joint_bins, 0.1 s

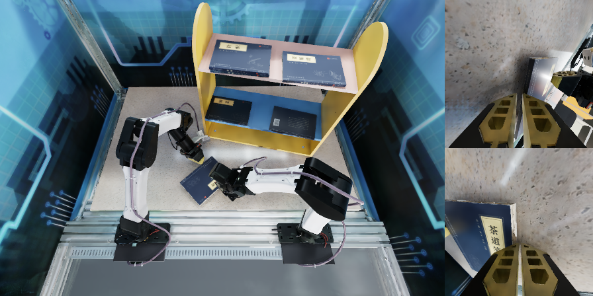R joints 62 99 49 -18 7 106, 182 1 12, 28 27 -92, -66 -65 -39, 0. L joints -17 127 88 -69 38 26, 293 105 28, -43 -50 -75, -45 -60 66, 8. Camera -113 1 849, 50 0 -86, 0 -100 -1

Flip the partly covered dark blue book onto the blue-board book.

128 128 128 127 128 128 0 129 127 127 128 131 128 41
